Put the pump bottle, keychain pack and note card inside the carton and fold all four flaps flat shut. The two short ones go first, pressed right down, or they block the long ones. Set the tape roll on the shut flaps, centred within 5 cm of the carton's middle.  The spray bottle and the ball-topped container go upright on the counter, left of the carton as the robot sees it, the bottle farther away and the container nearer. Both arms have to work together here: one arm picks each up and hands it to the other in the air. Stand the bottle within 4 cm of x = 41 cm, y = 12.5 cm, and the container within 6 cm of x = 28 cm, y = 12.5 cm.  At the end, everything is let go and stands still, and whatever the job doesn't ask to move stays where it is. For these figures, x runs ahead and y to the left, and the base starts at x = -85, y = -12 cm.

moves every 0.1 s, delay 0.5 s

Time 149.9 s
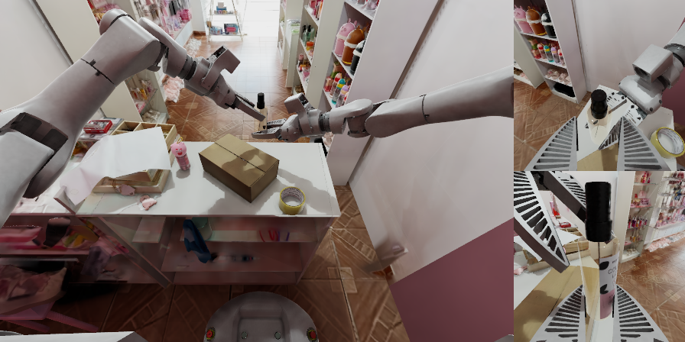C548 R499618404423544546551499586048e605537304 L499597401568567529541499409071e404547303 E500548

L503503503
L502503502
L502502502
L502503502
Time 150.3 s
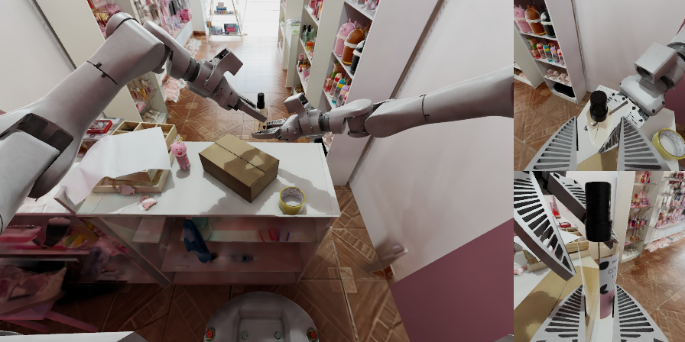C548 R499618404423544546551499586048e605537304 L501598401568567529541498409071e405548304 E500548

L502503502
L501502502
L501502503
L502502503
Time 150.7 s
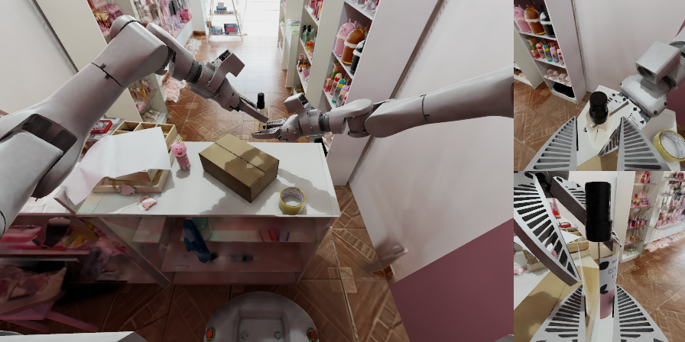C548 R499618404423544546551499586048e605537304 L502599402568567529541498409071e406548304 E500548

L502502502
L502501502
L502502502
L502502502
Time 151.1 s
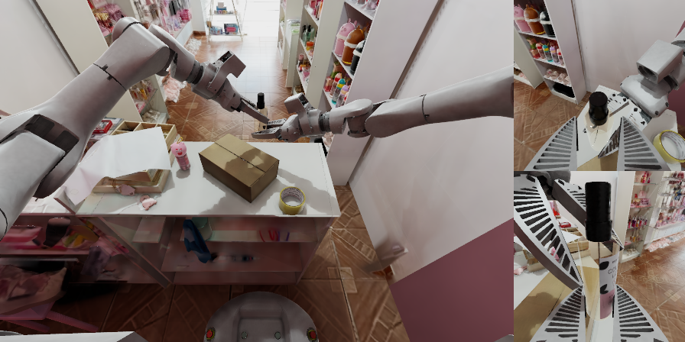C548 R499618404423544546551499586048e605537304 L503600402568567529541498409071e407548304 E500548

L501502503
L501502502
L501501502501499500491
L500500502501500500491
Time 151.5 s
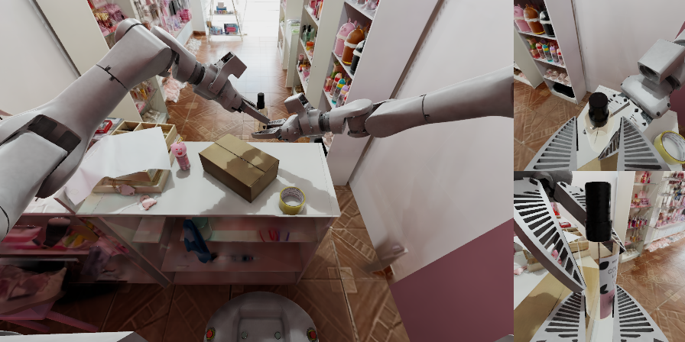C548 R499618404423544546551499586048e605537304 L503601402568567529541498409071e407549305 E500548

L500500500500500500483
L500499500500500500483
L500499501501500500483
L500499501501500500483
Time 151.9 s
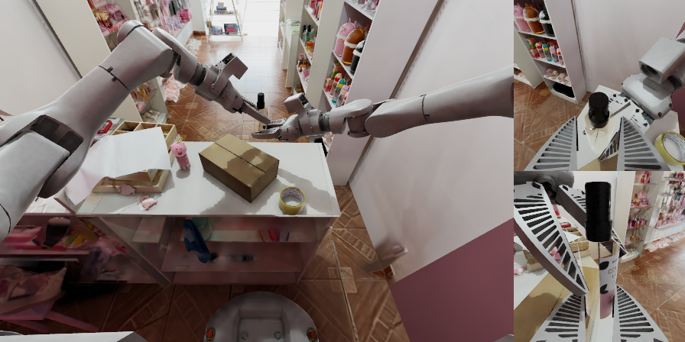C548 R499618404423544546551499586048e605537304 L504602403568567529541499409069e408549305 E500548

L500499501500500500483
L499499501500500500491
L499499501500500500491
L500499501500500500491
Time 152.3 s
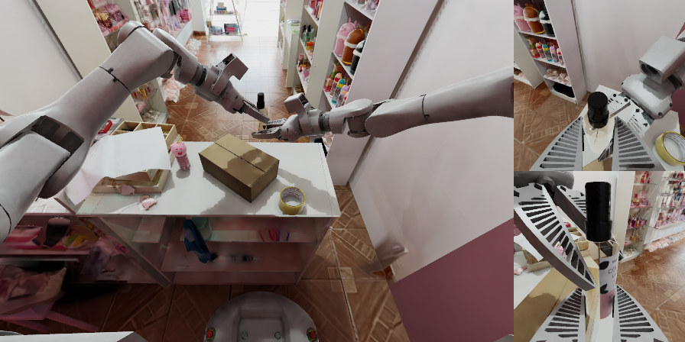C548 R499617405423544546551499586048e605537304 L504602403568567529541499409050e408549305 E500548

hold
hold
hold
R500501500500500500520
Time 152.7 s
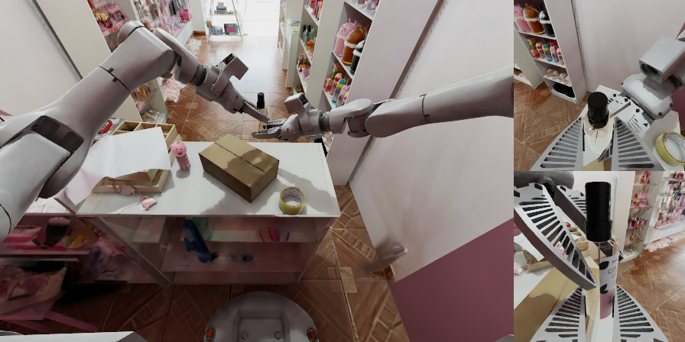C548 R499617405423544546551499586048e605537304 L504602403568567529541499409048e408549305 E500548

R500501500500500500520
R500501500500500500514
hold
hold
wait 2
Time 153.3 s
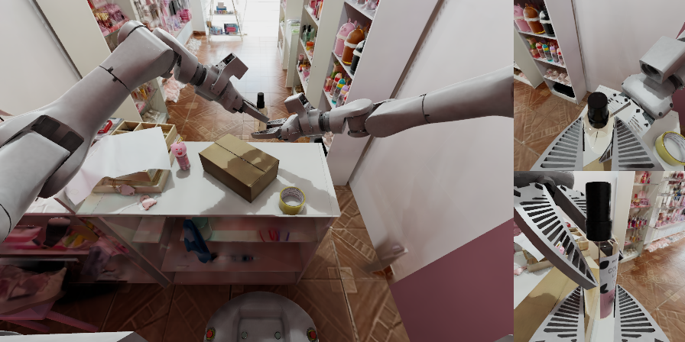C548 R499617405423544546551499586058e605537304 L504602403568568529541499409048e408549305 E500548

R505500497
R510500494
R514500492
R514497493
R514497493
R514498493
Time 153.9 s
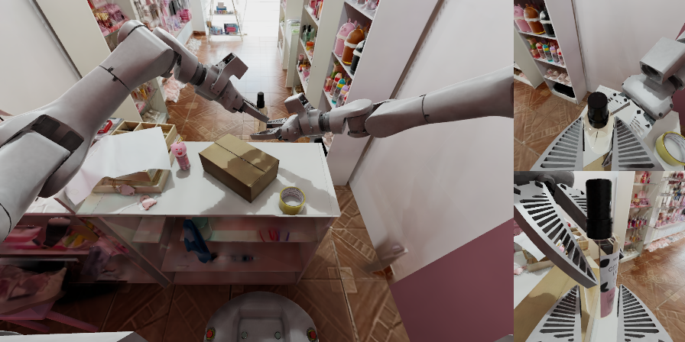C548 R499618405423544546551499586065e606537303 L504602403568567530541499409048e408549305 E500548

R512498494
R511494495500500500491
R511491495500500500491
R512489495500500500488
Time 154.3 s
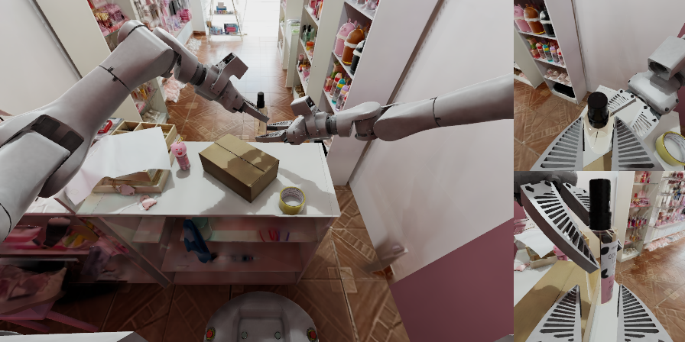C548 R504618402423544546551499586065e609536301 L504602403568567530541499409048e408549305 E500548

R512491494500500500493
R512490494
R512490494
R512490495
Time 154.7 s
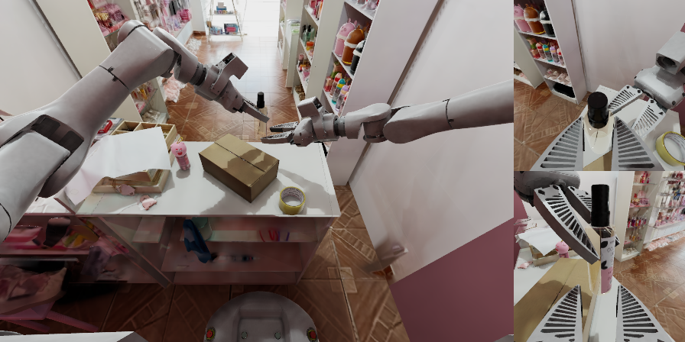C548 R508617399423544546551499586058e612535298 L504602403568567530541499409048e408549305 E500548

R510492496
R510492495500501500494
R511491494500501500494
R510491496
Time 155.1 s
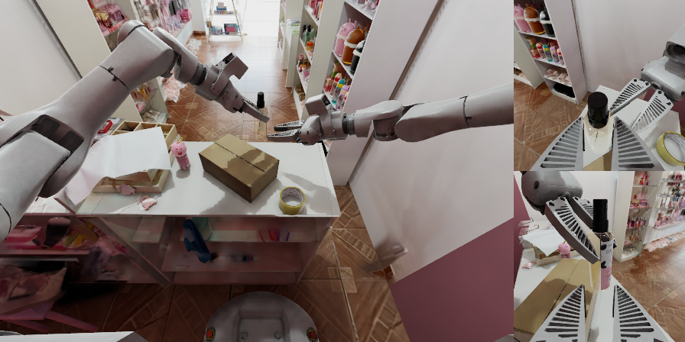C548 R513614396422544546550499586048e616533294 L504602403568567530541499409048e408549305 E500548

R506494499
R502498499
hold
hold
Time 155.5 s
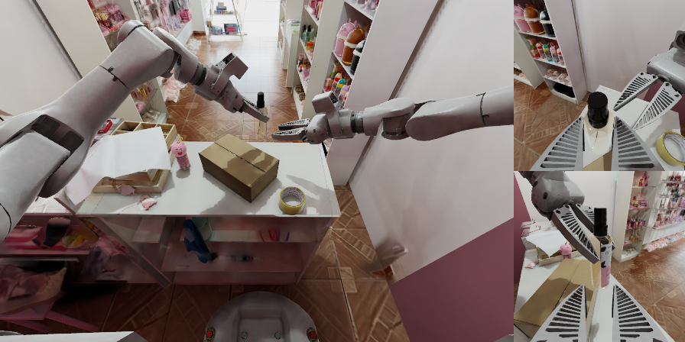C548 R516611394422543546551499586044e618531291 L504602403568567530541499409048e408549305 E500548

hold
hold
hold
L480502509500495500490e493500495
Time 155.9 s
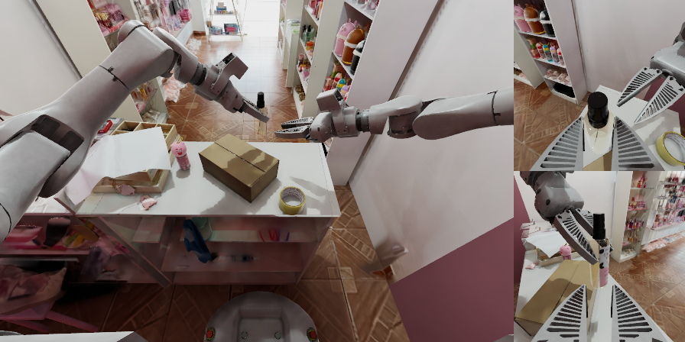C548 R518609394423543547551499586042e620530289 L504602403568567530541499409048e408549305 E500548

L430506530499483500490e478495484
L370509546498470499490e462489470
L401509531499478500490e472491477
L386506525499476501490e472488473
L370499521500473500490e470485469
L399499514500480502490e479488477
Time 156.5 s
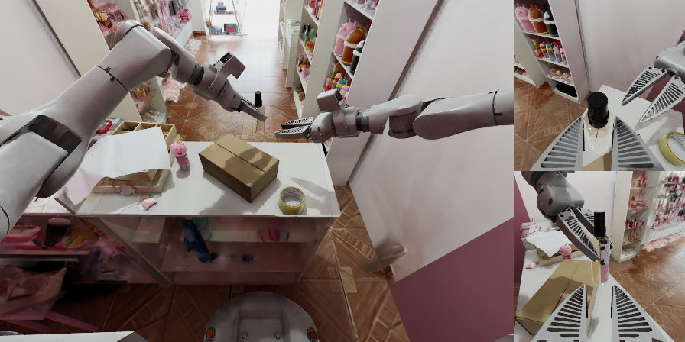C548 R519609394423543547551499586042e620529289 L498601407566567533546499411048e406548303 E500548

L443500502500489501490e488493486
L477499499500495499490e494497493
L487500499
hold
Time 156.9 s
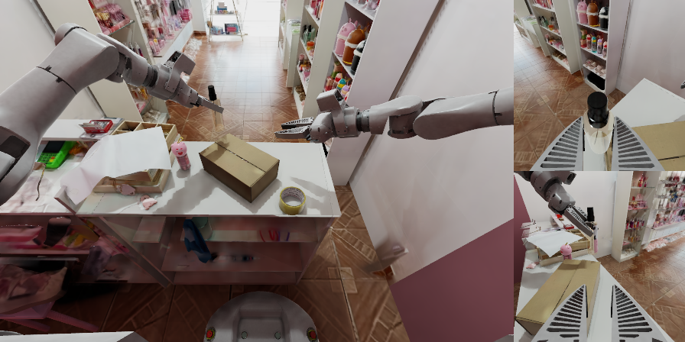C548 R518609393423543547551499586042e620529289 L454603421551567554574498432048e395545295 E500548

hold
hold
hold
hold
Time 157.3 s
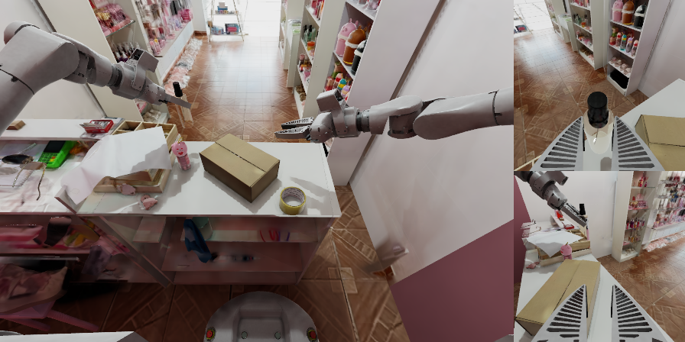C548 R518609394423543546551499586042e620529289 L432602423541567562583500445048e389541288 E500548

hold
hold
L500506500
L500512500
